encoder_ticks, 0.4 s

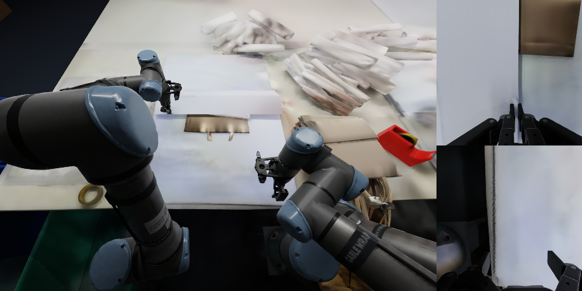R joints -50 -57 -145 -74 95 -50, 226 -236 99, -14 0 -99, 99 -2 -14, 88. L joints -82 -120 -92 -58 90 99, 658 239 59, 0 0 -100, -100 2 0, 8. Camera 74 -7 751, 47 -2 -88, -3 -100 1
1473,1401,396,1207,3128,1481,88,1117,681,1002,1389,3074,3176,8

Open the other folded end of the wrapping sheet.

1473,1401,396,1207,3128,1481,88,1111,686,1195,1206,3071,3169,0
